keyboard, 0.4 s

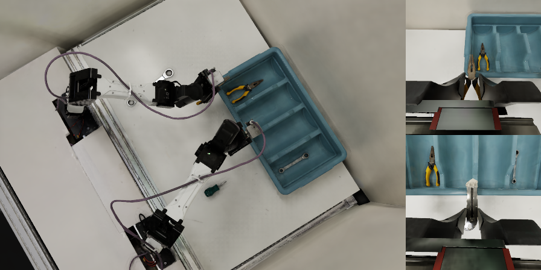R 131 1197 131, 61 73 32, 51 -4 -86, 31. L 50 1189 334, 76 43 48, 53 1 -85, 38. Camera 1340, 0 99 12, 100 0 0

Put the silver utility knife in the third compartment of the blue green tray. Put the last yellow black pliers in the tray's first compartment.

R> d53 w2 x31 L> d52 r6 w10 i1 l1 x38
